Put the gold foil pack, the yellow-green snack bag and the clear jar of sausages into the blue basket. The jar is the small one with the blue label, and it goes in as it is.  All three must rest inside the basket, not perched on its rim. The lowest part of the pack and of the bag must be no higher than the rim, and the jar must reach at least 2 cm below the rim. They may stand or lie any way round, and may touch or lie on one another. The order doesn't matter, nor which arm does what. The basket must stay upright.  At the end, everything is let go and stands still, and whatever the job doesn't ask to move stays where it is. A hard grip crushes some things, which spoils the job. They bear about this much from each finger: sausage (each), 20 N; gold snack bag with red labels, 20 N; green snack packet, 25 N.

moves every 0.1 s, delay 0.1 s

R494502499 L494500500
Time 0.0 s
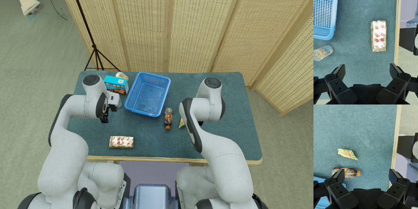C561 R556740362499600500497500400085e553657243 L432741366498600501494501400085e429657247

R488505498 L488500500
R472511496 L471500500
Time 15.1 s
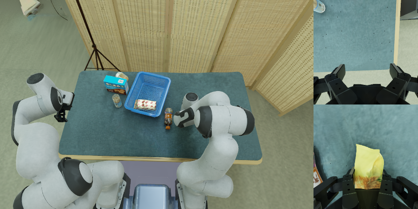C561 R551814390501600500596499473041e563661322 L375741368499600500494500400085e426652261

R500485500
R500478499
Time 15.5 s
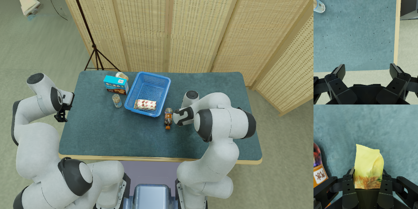C561 R551808390501600500596499473041e562658317 L375741368499600500494500400085e426652261

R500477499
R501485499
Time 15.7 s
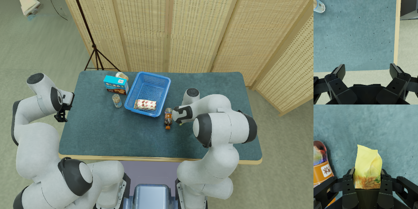C561 R551802390501600500596499473041e560656312 L375741368499600500494500400085e426652261

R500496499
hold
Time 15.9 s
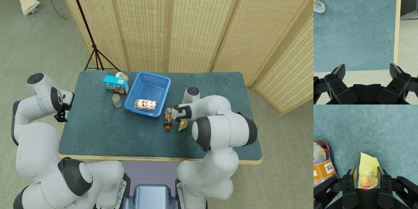C561 R551799390501600500596499473041e559655309 L375741368499600500494500400085e426652261

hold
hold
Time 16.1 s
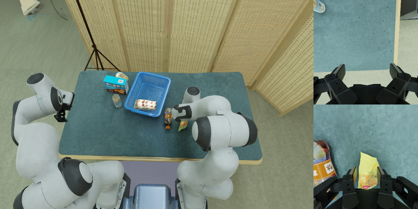C561 R551799390501600499596499473041e559654309 L375741368499600500494500400085e426652261

R501500500500500500528
R501500500500500500528
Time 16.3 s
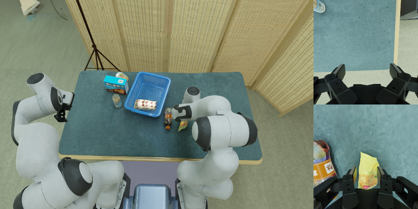C561 R551799390501600499596499473042e559654309 L375741368499600500494500400085e426652261

R500500500500500500525
R500500500500500500516
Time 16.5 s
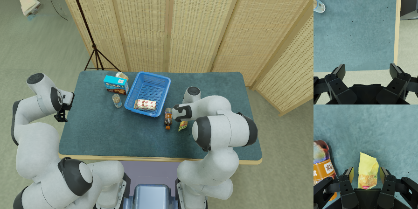C561 R551799390501600499596499473056e559654309 L375741368499600500494500400085e426652261

R500500500500500500507
hold
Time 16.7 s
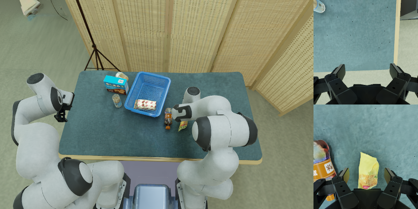C561 R551799390500600499596499473068e559654309 L375741368499600500494500400085e426652261

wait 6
R500504498
R499507496
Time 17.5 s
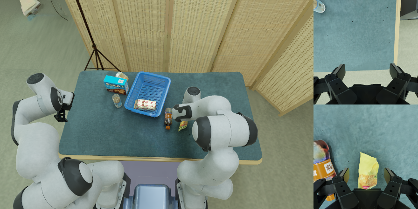C561 R551799390500600499596499473068e559655309 L375741368499600500494500400085e426652261

R498515488501502500500
R497520480501504500500
